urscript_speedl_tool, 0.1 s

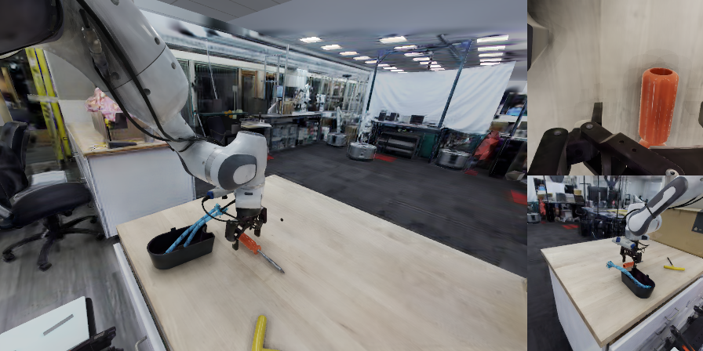R -31 444 521, -2 100 -2, 69 2 72, 88. Camera 463, 2 38 93, 100 -5 0

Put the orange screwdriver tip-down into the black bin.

speedl(in_tool([0.001, 0.002, -0.004, 0.00, 0.00, 0.00]), a=5)
rq_move(0)
